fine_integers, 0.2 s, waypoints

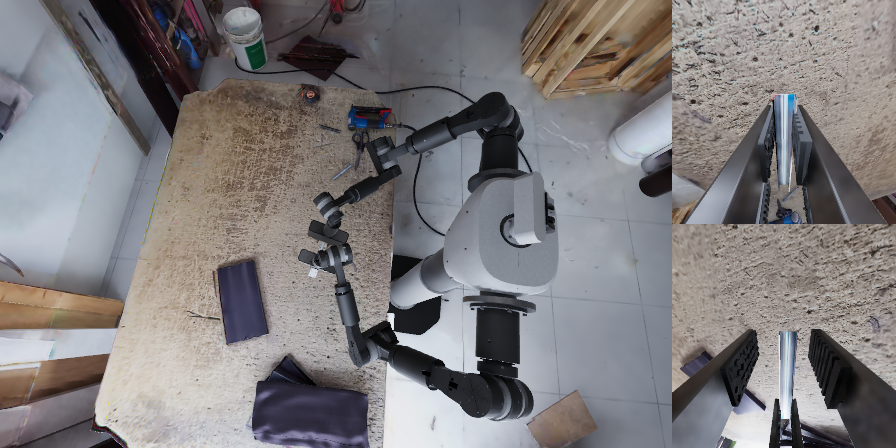R 518 -16 148, 18 5 -98, -97 17 -16, 39. L 533 75 145, 15 -12 -98, 97 -17 17, 12. Camera 419 311 1436, 5 -30 -95, -99 -16 0
51849,-1576,14762,-19240,22672,-1141,3917,53281,7482,14506,22737,18859,630,1226

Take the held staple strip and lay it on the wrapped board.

51631,-2115,15781,-19161,22626,-1194,4594,53207,7884,15494,22637,18871,704,0
